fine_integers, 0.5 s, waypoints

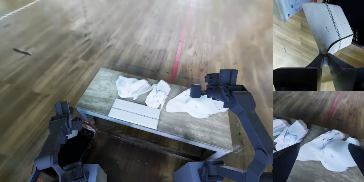R 357 -303 263, 75 3 -66, 3 -100 -1, 86. L 257 445 76, 39 46 -80, -92 10 -39, 7. Camera -101 67 822, 62 -4 -78, -3 -100 3
35718,-30284,26309,-28461,-396,-12791,8585,25676,44528,7630,-17624,17649,741,710

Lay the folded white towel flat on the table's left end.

35719,-30286,26320,-28452,-389,-12813,8600,29075,39575,16975,-11079,20060,757,0
